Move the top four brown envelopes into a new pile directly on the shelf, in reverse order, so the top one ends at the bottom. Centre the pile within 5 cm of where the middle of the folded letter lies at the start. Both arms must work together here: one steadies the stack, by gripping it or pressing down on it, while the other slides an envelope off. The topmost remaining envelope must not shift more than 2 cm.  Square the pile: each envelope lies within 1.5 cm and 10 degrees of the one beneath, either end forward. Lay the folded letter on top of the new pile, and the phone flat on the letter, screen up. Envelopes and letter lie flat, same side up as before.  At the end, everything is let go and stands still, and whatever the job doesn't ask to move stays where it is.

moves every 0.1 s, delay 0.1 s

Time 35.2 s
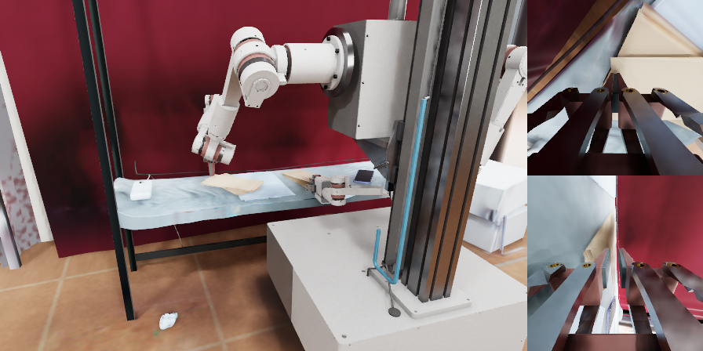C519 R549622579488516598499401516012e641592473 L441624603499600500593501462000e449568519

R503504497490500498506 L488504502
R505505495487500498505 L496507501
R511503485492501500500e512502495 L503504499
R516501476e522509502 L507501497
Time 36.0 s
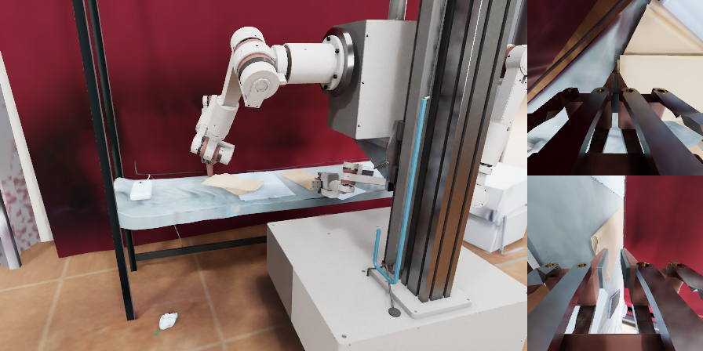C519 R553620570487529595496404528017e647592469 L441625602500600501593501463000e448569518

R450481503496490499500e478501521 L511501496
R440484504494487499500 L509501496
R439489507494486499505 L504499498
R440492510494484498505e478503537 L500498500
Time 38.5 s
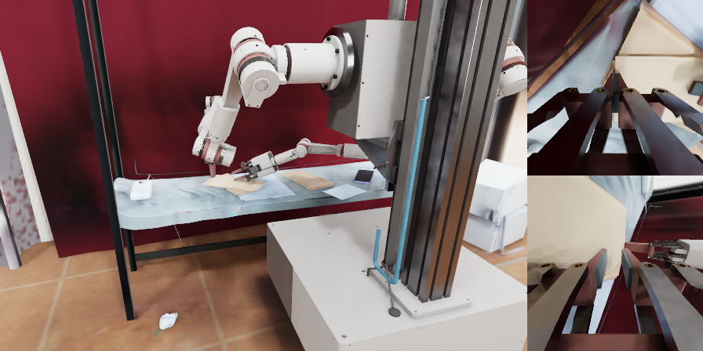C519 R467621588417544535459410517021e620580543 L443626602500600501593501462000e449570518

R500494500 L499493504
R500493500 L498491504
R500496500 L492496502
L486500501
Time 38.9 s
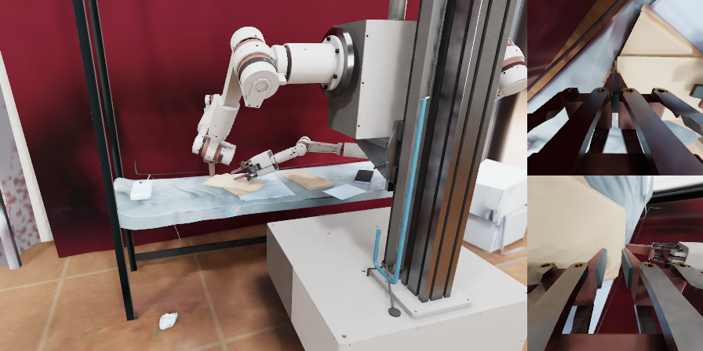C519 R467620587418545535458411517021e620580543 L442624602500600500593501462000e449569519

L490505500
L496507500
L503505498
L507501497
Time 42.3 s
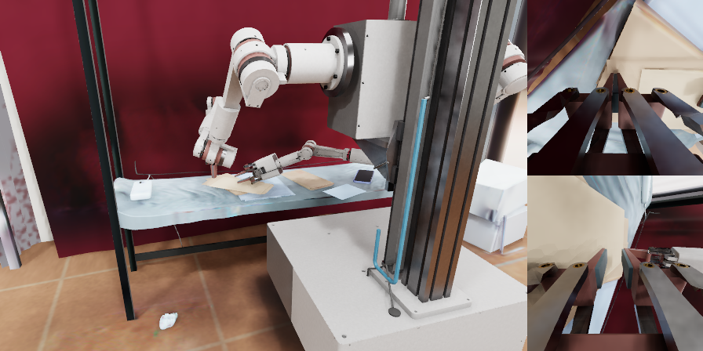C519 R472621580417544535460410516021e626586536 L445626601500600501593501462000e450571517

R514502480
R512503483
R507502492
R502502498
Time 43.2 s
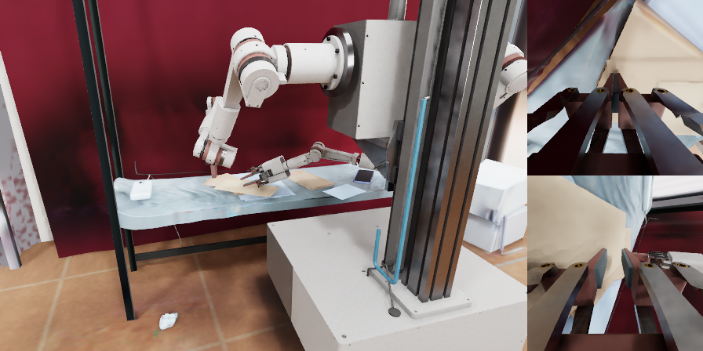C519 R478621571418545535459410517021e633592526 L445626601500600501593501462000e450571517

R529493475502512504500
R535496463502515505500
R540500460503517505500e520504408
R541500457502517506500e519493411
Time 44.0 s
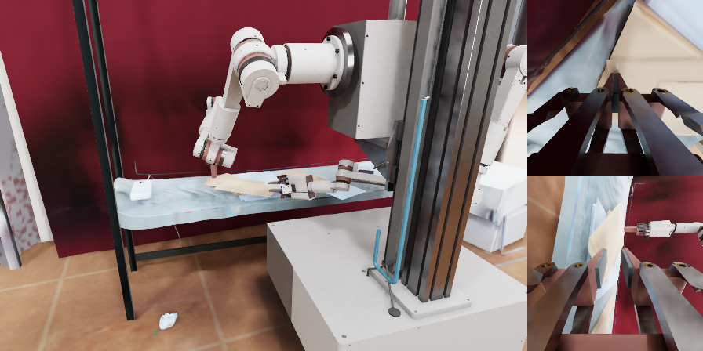C519 R508618547435525572485403520021e644592472 L445626601500600501593501462000e450571517

R499520492520496515500
R483513502512496508500
R471504510505497501500
R474498510e471489496
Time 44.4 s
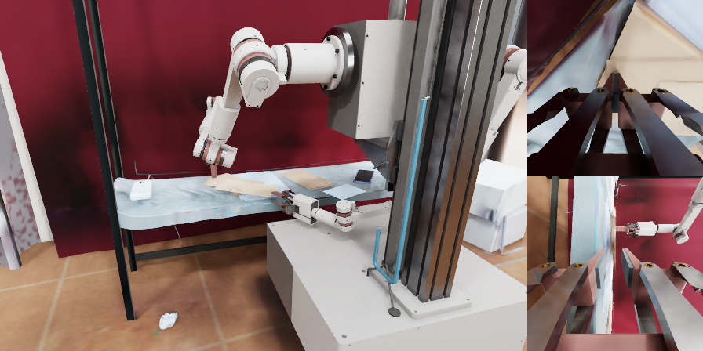C519 R506625546432501574500400501021e645597487 L445626601500600501593501462000e450571517

R480499508e476489490
R490503503500501500490
R497502501500500500490
R500503501500500500482e497496489
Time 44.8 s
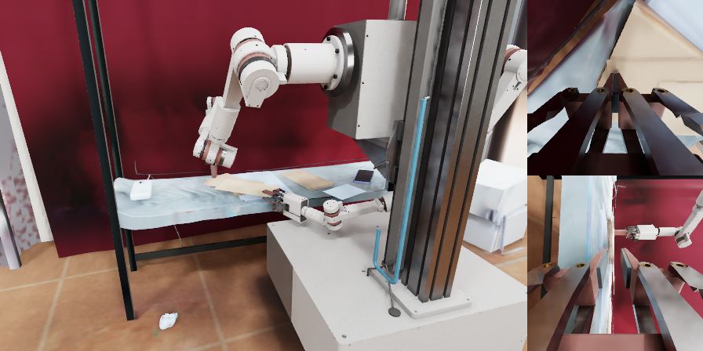C519 R499625548432500574500400500015e636594486 L445626601500600501593501462000e450571517

R501504501500500500488e496495486
R501504500
hold
hold
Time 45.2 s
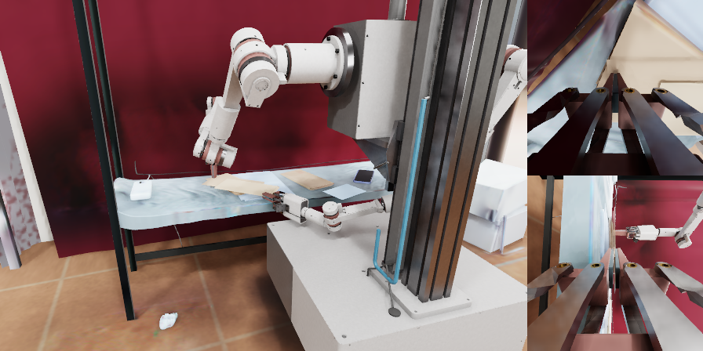C519 R499626549432499573500400499002e636593483 L445626601500600501593501462000e450571517

hold
R506500501
R513500503
R524500505
R534501508e533507485
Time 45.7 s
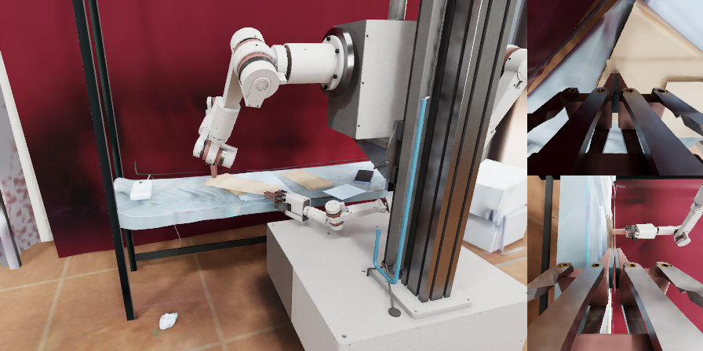C519 R503625549432499573501400500002e639594481 L445626601500600501593501462000e450571517

R537497512500505499499e525501480
R539498514499510499499
R538493517500516500499
R538488521500522500499
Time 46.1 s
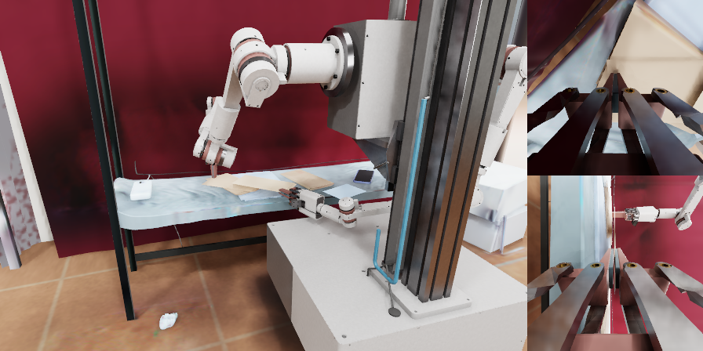C519 R519623555440500580500400500002e647594475 L445626601500600501593501462000e450571517

R536488524499525500499
R534488524499525500499
R531492526499520500499e478495507
R528497529498516500499e488501515
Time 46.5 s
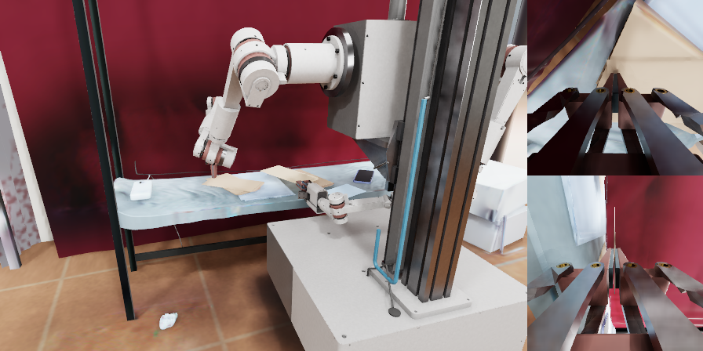C519 R535619565473501596500400501002e639589469 L445626601500600501593501462000e450571517

R527501531497512500499
R526504532496510500499
R517509520495506499499
R508512509493502499499e505506510
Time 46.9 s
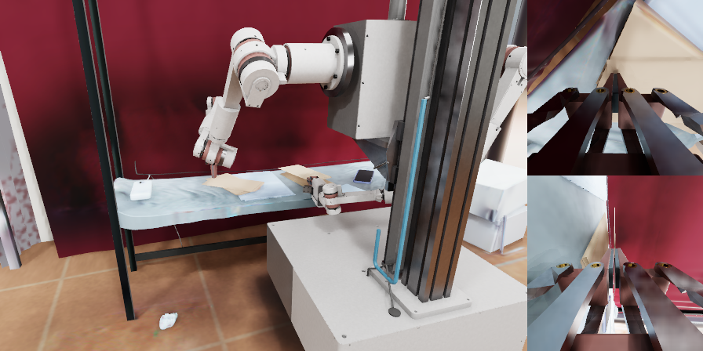C519 R547620578490506599500400506002e635590474 L445626601500600501593501462000e450571517

R503507503496501500499e506507511
R499498501
hold
hold
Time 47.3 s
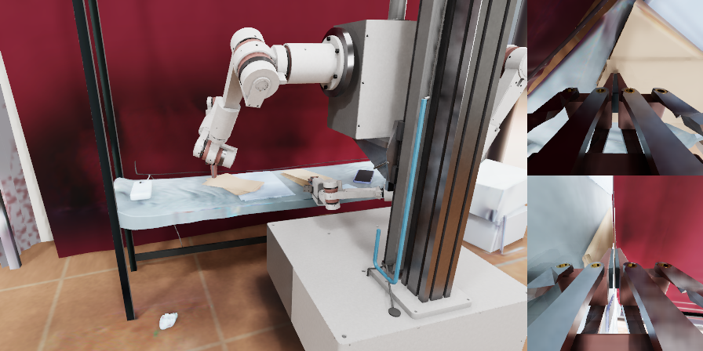C519 R548622579492511599500401511002e636591476 L445626601500600501593501462000e450571517

hold
R500498500499500500514 L500497502
R500495501498500500512 L501493504
R501498500495500499511 L495493504
R501502500492500499500e506503502 L489495504
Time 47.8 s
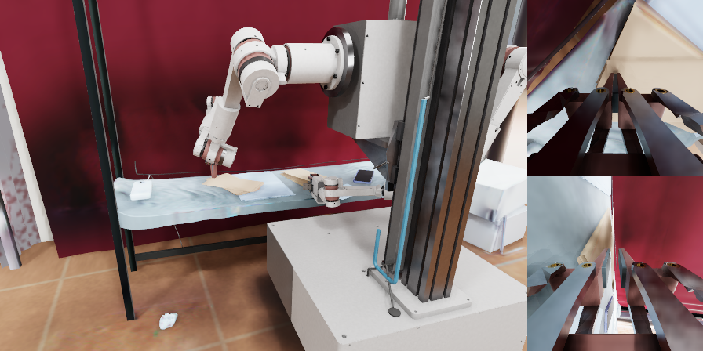C519 R548621580491513599499401513012e636591475 L444626601500600500593500462000e450570518

R503505498488500499506e507503500 L484498505
R502504496486500499505 L482501505
R509503486491501500500 L489504502
R514499477e520506494 L496507500
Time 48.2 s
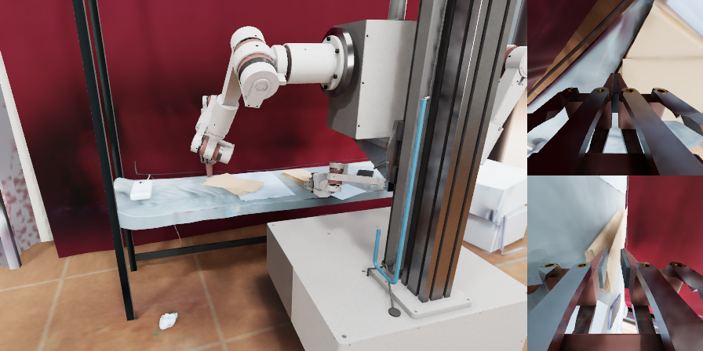C519 R549623578492529595498404529017e639591472 L439625603499600500593501462000e448568519

R513496476501500500500e523509502 L503505499
R508492480 L507501497
R490483490502497500500 L509500496
R474477499502495500500 L510500496
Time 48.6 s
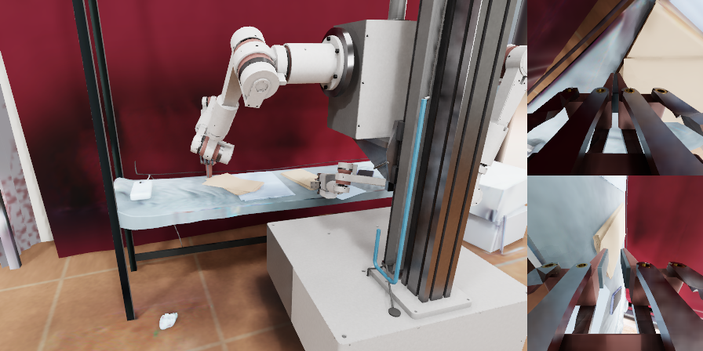C519 R553621570492529595497404529017e643592471 L439626603499600500593501462000e448568518

R455479503498490500500e483501516 L511501495
R441485503494486499500e478500522 L511501496
R438488507494484499505 L510500496
R437489509494483499505 L509500496
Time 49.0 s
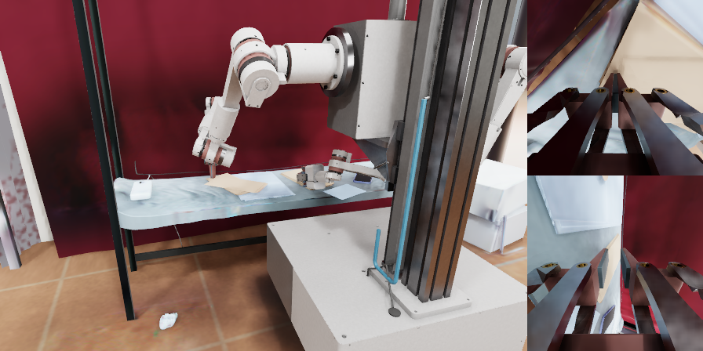C519 R533614570476534591490406533018e638592476 L444626601500600500593501463000e450571517

R440495513495480499500e486506542 L504500499
R441498517497477499500e492509553 L499499501
R442502522498476498500 L495497502
R442505524499474498500 L492496503
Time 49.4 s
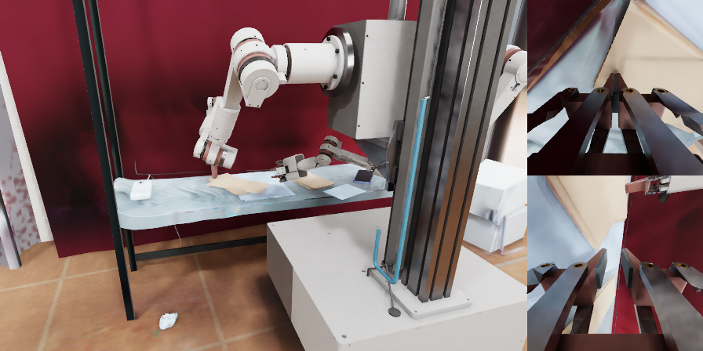C519 R505613574449542575477409535021e631592495 L445626600500600500593501462000e450571517

R443507522498474499500e496497590 L494500502
R444507525498474499500e492486604 L498504501
R451507525501479498500 L500506500
R459509522501485499500 L500507500
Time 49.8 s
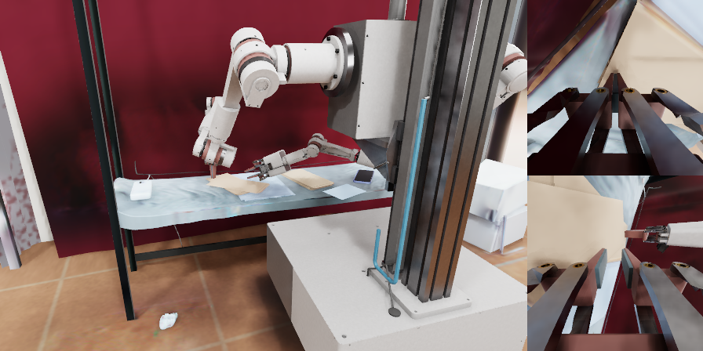C519 R480616582425545548463411526021e627590527 L444627601499600500593501462000e450571517

R472510512501492499500 L500504500
R485510507
R491507500
R498506500
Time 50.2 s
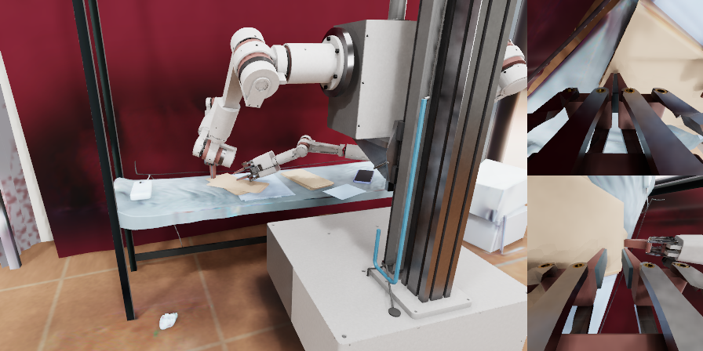C519 R470621587421546541459411521021e621582540 L444627601500600501593501462000e450571517

R500506500
R500507500
R500504500
hold
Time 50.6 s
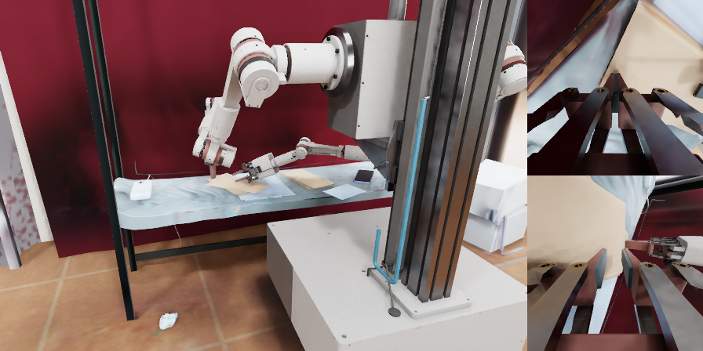C519 R469622587420544541460410520021e621582539 L444627601500600501593501462000e450571517

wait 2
R504501495
R508501491
R512501486
R516500484
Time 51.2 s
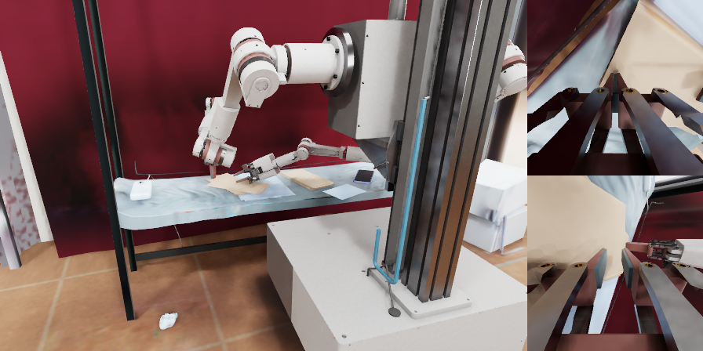C519 R470622584420544540460410520021e623584537 L444627601500600501593501462000e450571517

R517500483
R517502482
R516501482
R517501482
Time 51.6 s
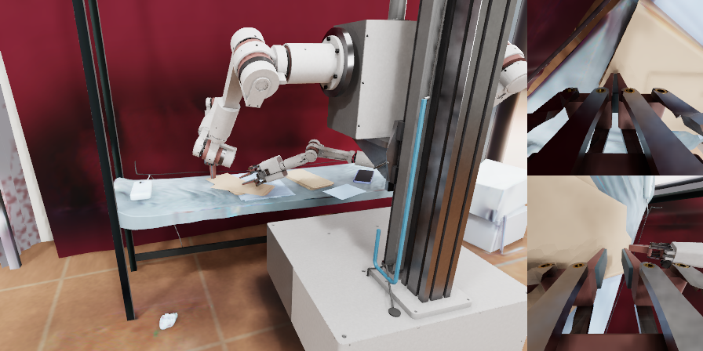C519 R477622577420544541460410520021e630590532 L444627601500600501593501462000e450571517

R514501486
R511501489
R506501494
R502501498
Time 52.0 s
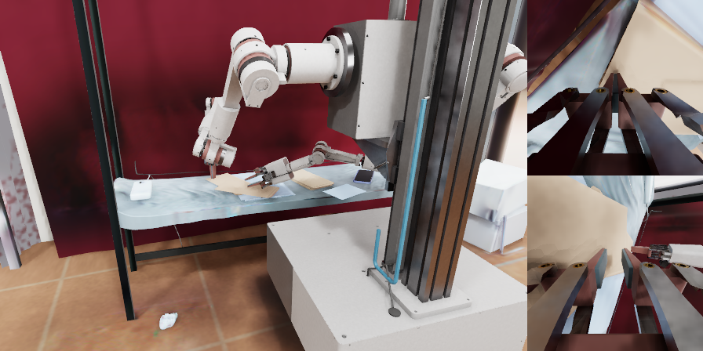C519 R482622571420544541460410520021e635593528 L444627601500600501593501462000e450571517

hold
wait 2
R502494499
R504488498
R516488485502506503500
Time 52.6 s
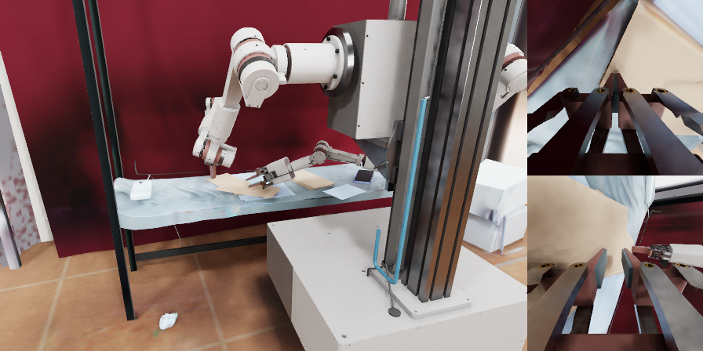C519 R484621570421545541460411520021e636594525 L444627601500600501593501462000e450571517

R527491473503511505500
R534497462503513505500
R538497458503515506500
R540500457504515506500
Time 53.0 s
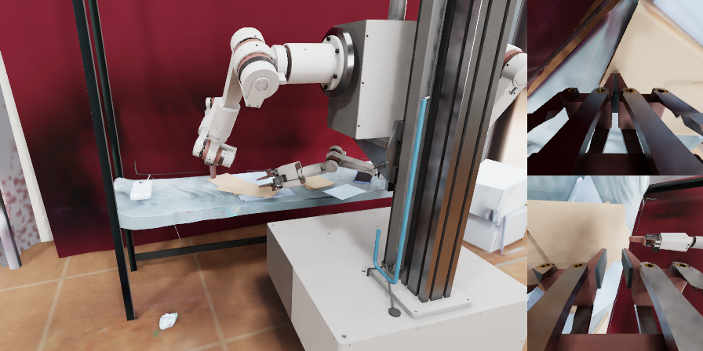C519 R497618561427537557469407521021e643598502 L444627602500600501593501462000e450571517

R538499458504514506500e520489427
R528508466509508511500e524498469
R516515477516501516500
R509519488517498513500
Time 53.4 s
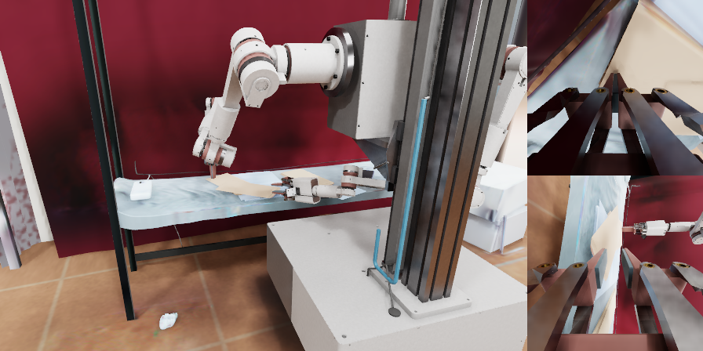C519 R510619545433520571489402516021e650596478 L444627602500600501593501462000e450571517

R503516495514496511500
R493507501508497505500e490499506
R486504505e483495492
R480500507
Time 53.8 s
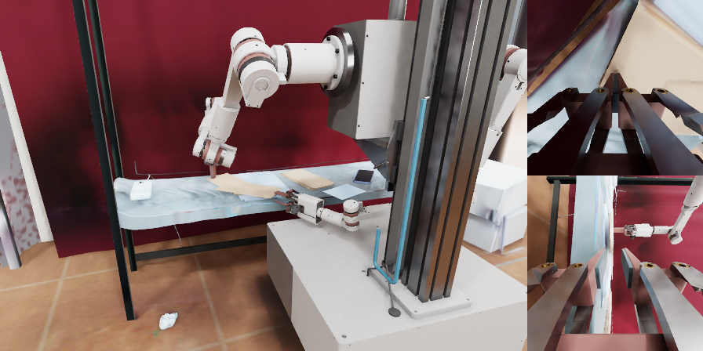C519 R510625544429500571500400499021e651599488 L444627602500600501593501462000e450571517

R478500509
R481499509
R483498507e479491492
R490500504500500500490e487492484
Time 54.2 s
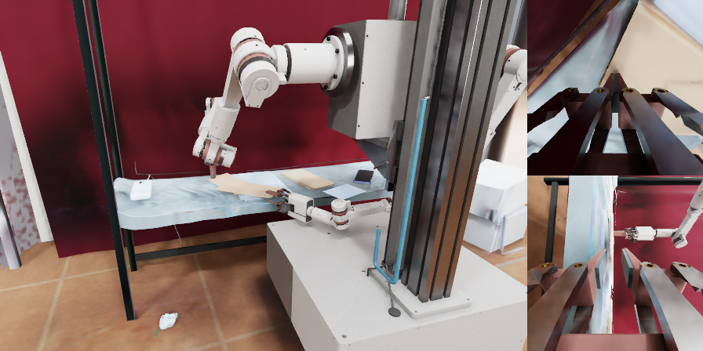C519 R502625548429499571500400500021e643597488 L444627602500600501593501462000e450571517

R498502502499501499490
R500503500499500499481
R500503500500500500488
Re497497492
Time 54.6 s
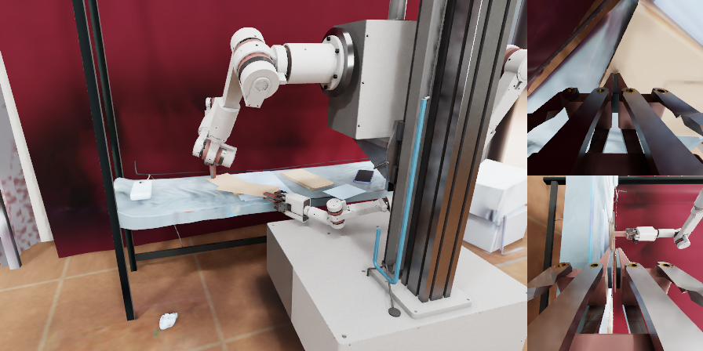C519 R501626549430501571500400501002e640595484 L444627602500600501593501462000e450571517

Re498497491
hold
hold
hold
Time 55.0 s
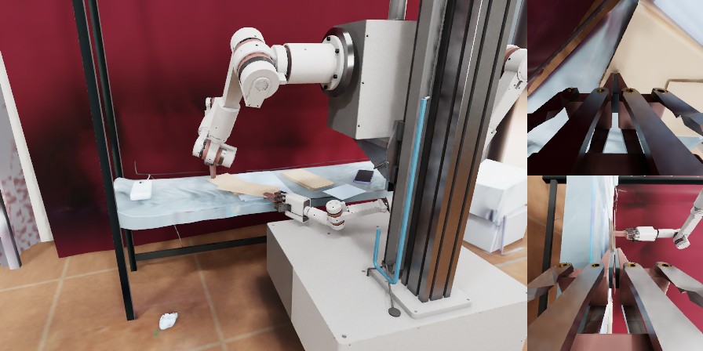C519 R501626549430500571500400500002e640595482 L444627602500600501593501462000e450571517

R508499502
R516499504
R529500507
R538499510500501499499e535506486
R544497516500509499499e524500479
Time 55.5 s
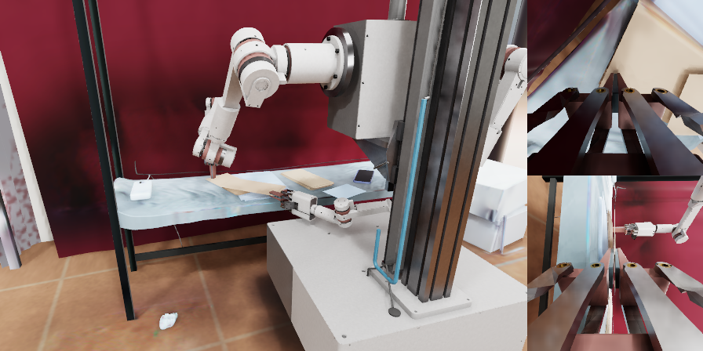C519 R509625551430500571500400500002e646596480 L444627602500600501593501462000e450571517

R545493520500515500499
R544488523500522501499
R546484529500529501499
R539487530499526500499
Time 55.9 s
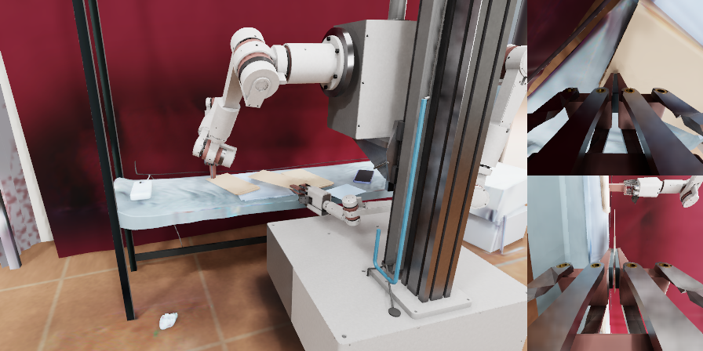C519 R529621561452499588501400500002e650594472 L444627602500600501593501462000e450571517

R534491531498521500499
R532498534497516500499e492502513
R530504536496511499499e501509520
R519506525496506499499
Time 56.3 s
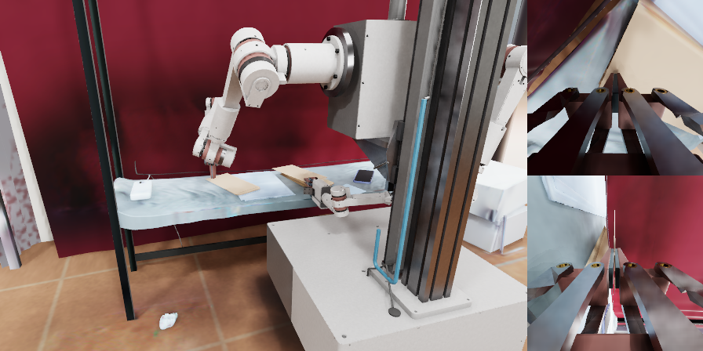C519 R544619574480504598500400504002e641591471 L444627602500600501593501462000e450571517

R511511513494504499499
R505507506496502499499
R501501502e503503505
Re503504506
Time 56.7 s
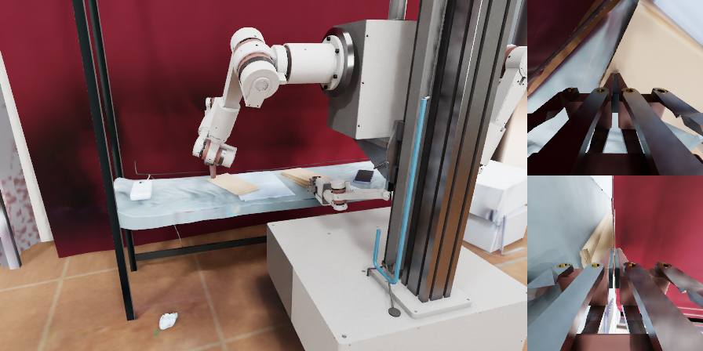C519 R550622580485510598499401510002e641592473 L444627602500600501593501462000e450571517

hold
hold
hold
R500497500499500500514 L500496502
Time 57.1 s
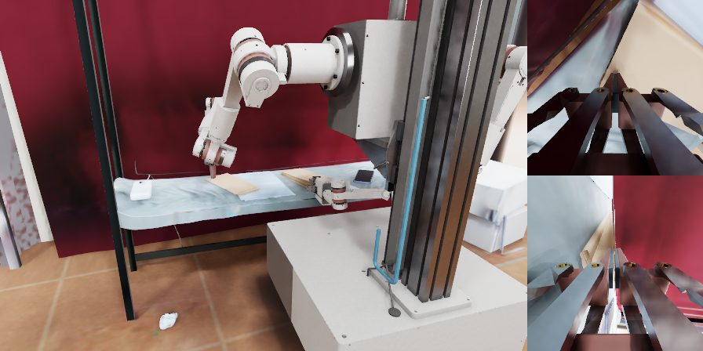C519 R549622580485510598499401510002e642592474 L444627602500600501593501462000e450570517

R500495501498500500512 L501492503
R501498501496500499511 L500487501
R501501500493500499500e505502501 L499483498
R502503499488500499506e504500497 L496477491
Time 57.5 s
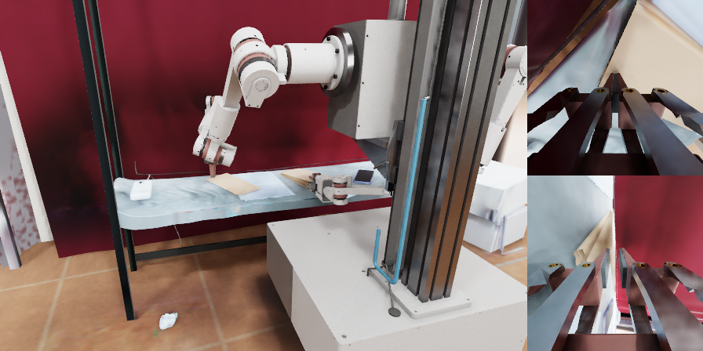C519 R549622580485515598498401515013e642591472 L444625601499600500593500462000e449570518

R501503498485500498505 L494474485
R509500488491501499500 L494479487
R513499478497500500500e519504494 L495484490
R517500474500499500500e530510501 L498492495
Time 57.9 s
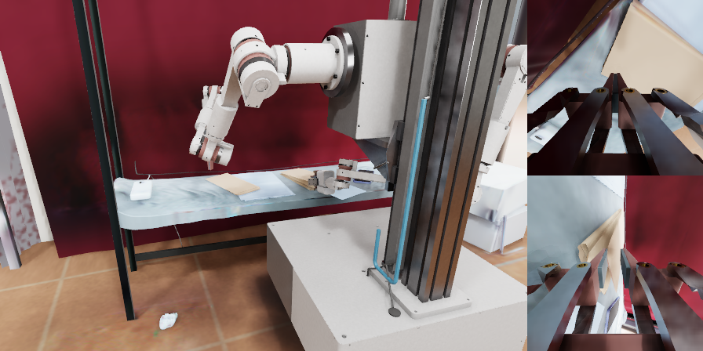C519 R552622577486530594496405530017e644590467 L442614596499600500592501462000e447569517

R518498473502499500500
R530496468506498501507
R540494463510496502507e559506493
R547499460509497501512e560501490
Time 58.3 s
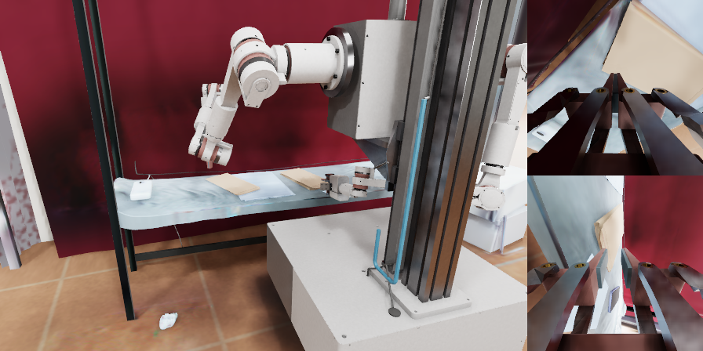C519 R562620565484523596497403523021e659592464 L441613595499600500593501462000e446569516

R545502460506498500509
R544508468504499500512
R540510475504500500508
R530511488503500500508e521489484
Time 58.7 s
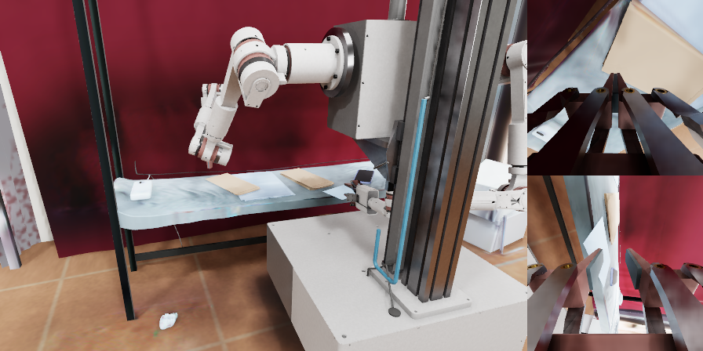C519 R582621550482514597498401514034e680591459 L441613595499600500593501462000e446569516

R518513499501499500505e511489484
R511510501
R503503500
hold
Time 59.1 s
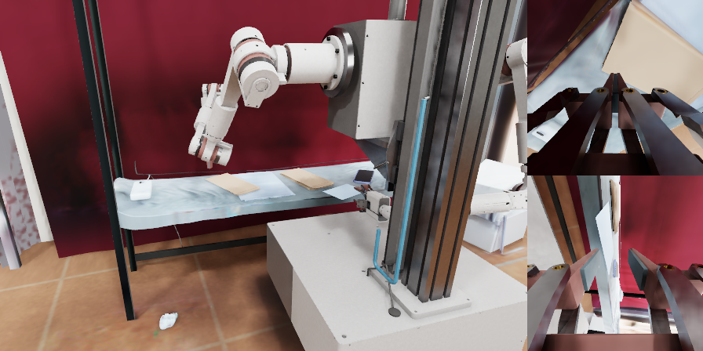C519 R588624548481512597498401512040e686588456 L441613595499600500593501462000e446569516

hold
R500506502502500500500
R499512504503500501500
R496509512
R495503520e489500499
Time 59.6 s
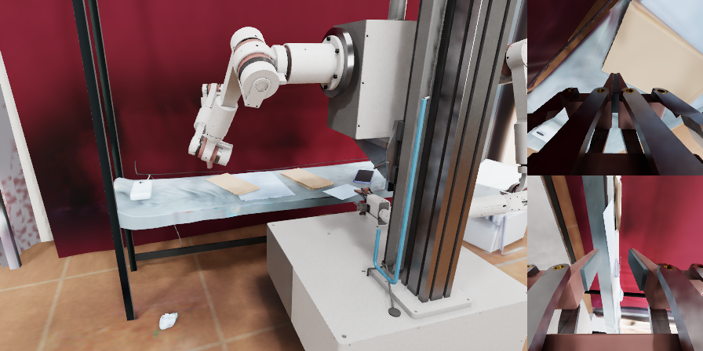C519 R589628550481510598498400510040e685590458 L441613595499600500593501462000e446569516

R494500522e487499496
R495501522
R496500518
R497499514
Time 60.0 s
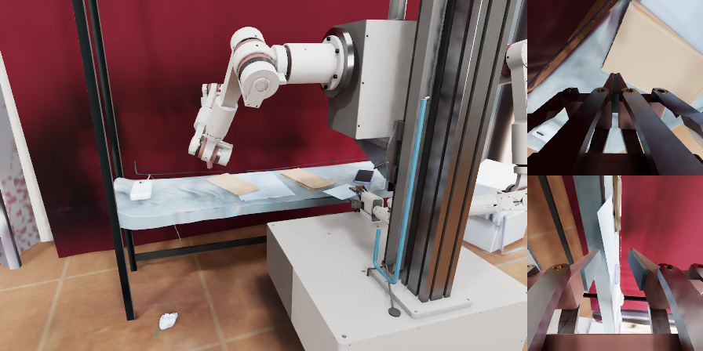C519 R586628558481510598499400510040e681591458 L441613595499600500593501462000e446569516

R498499507501500500487
R499499501501500500487
R500500499500500500477e496497495
R500500500500500500486e496497494
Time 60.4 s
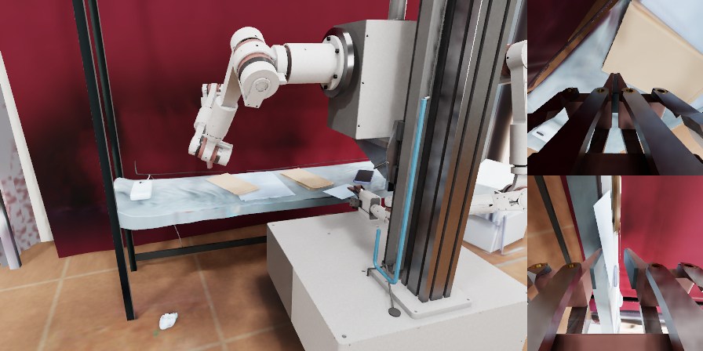C519 R585627561481508598499400508025e680591460 L441613595499600500593501462000e446569516

R501501499500501500478
R500500499500500500486
R499500499500500500495
hold
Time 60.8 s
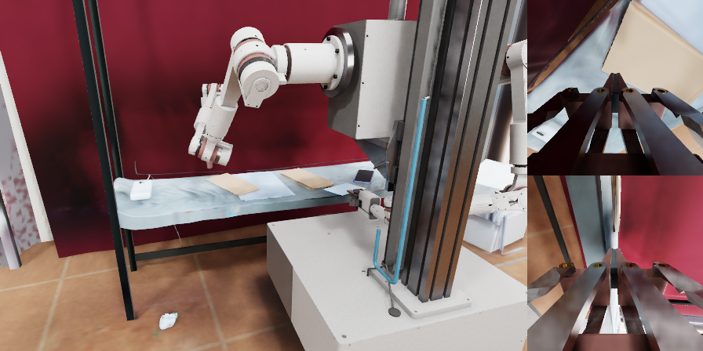C519 R585628561482508598499400508000e679591459 L441613595499600500593501462000e446569516

hold
hold
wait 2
R500493499
R500485499
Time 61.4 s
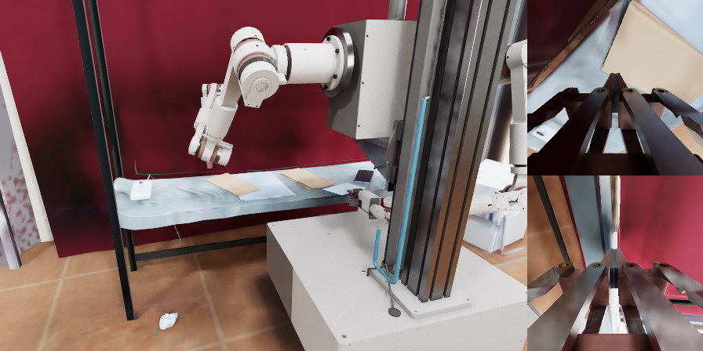C519 R585627561482508598499400508000e678591459 L441613595499600500593501462000e446569516

R489483510
R477484520502501500500
R467486531504502501500
R459490538504503501500
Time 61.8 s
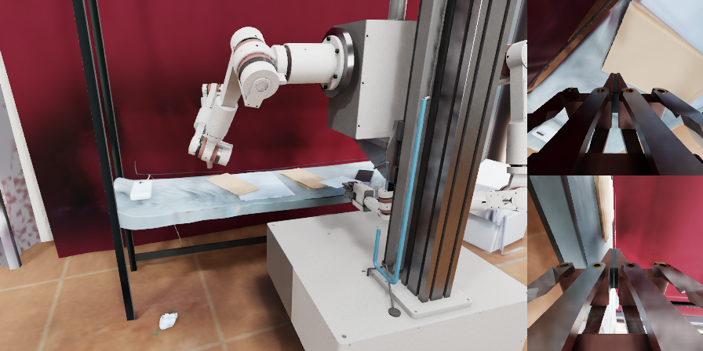C519 R579621566482507598499400507000e672591460 L441613595499600500593501462000e446569516

R457490541504503501500
R458489539504502501500e458512545
R462494537501502500500e463509545
R462492537499501500500
